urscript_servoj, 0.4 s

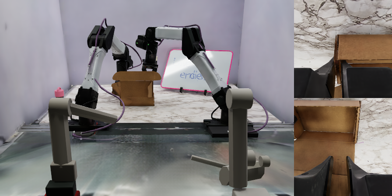R joints 44 133 133 -80 2 47, 317 35 141, 14 12 -98, -4 -99 -12, 24. L joints -19 122 91 -58 0 -17, 353 180 35, 3 0 -100, -3 -100 0, 7. Camera -1078 50 461, 96 -1 -29, -1 -100 0
servoj([0.7730, 2.3130, 2.3239, -1.3912, 0.0285, 0.8182]) # right
rq_move(185) # right
servoj([-0.3363, 2.1211, 1.5938, -1.0057, 0.0010, -0.2975]) # left
rq_move(233) # left

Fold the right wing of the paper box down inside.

servoj([0.8088, 2.2211, 2.3718, -1.4814, 0.0396, 0.8483]) # right
servoj([-0.3384, 2.1183, 1.5813, -0.9947, -0.0021, -0.2995]) # left
rq_move(255) # left
